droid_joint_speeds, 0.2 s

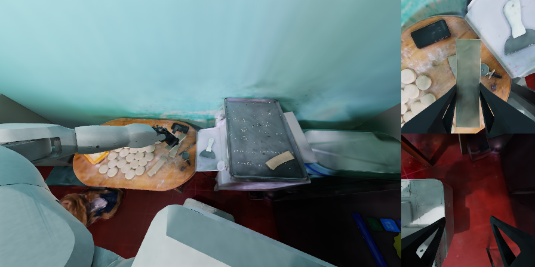R joints 29 -9 -8 47 -2 1 12, 43 -382 -237, 35 0 -94, 0 -100 0, 89. L joints 41 74 -83 -102 81 33 -14, 456 379 170, 31 -12 -94, -37 -93 0, 41. Torso joints -149. Base. Head 18 58. Camera 141 73 925, 50 18 -85, 33 -94 -1

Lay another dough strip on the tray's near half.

[0.00, 0.00, 0.00, 0.00, 0.00, 0.00, 0.00, 0.01, -0.07, -0.06, 0.50, -0.34, 0.12, 0.44, -0.35, 0.55, 0.000, 0.000, 0.000, 0.00, 0.00, 0.00]
